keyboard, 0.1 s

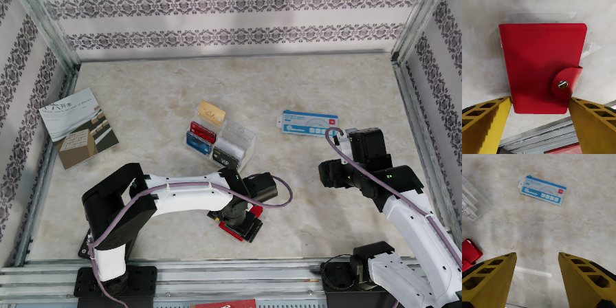R 239 796 399, -12 82 55, 98 1 19, 59. L -22 917 296, 0 100 2, 84 1 -54, 78. Camera 942, -3 87 49, 100 4 0

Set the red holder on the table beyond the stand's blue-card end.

L> a11 r7 w6 x5
